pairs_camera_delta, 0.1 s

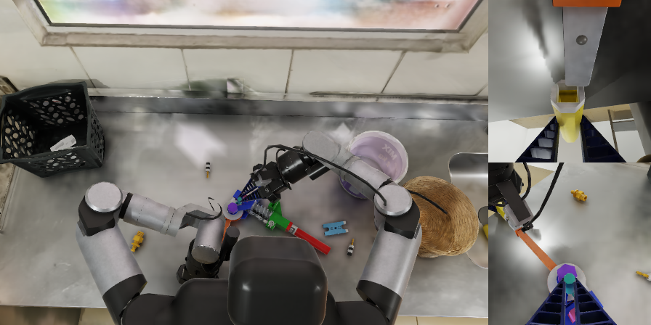R -8 108 1128, -80 53 30, -43 -84 33, 11. L -146 393 1089, -20 74 64, 94 34 -10, 24. Camera 1181, 1 -40 -92

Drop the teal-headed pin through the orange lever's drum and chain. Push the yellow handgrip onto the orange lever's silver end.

R: position x=-7 y=-7 z=+5 rotation rx=-1.0 ry=+0.3 rz=+2.1 grip=-11 | L: position x=+4 y=+3 z=+4 rotation rx=-0.1 ry=+2.1 rz=+0.7 grip=-24
